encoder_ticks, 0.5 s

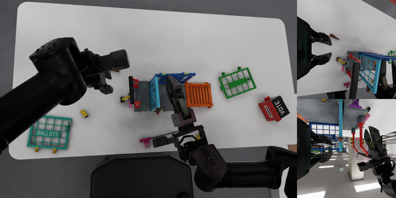R joints -38 -29 95 -110 27 69 -35, 479 -7 160, 96 29 0, 0 0 100, 23. L joints -84 45 -109 -84 42 29 -43, 486 194 52, 0 -36 -93, -99 -16 6, 35. Camera 300 194 843, 15 -18 -97, -3 -98 18
1619,1718,3133,799,2360,2837,1653,23,1087,2563,806,1095,2525,2382,1554,35

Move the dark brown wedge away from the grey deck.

1650,1692,3155,745,2383,2873,1632,23,1044,2420,733,1243,2368,2301,1441,35
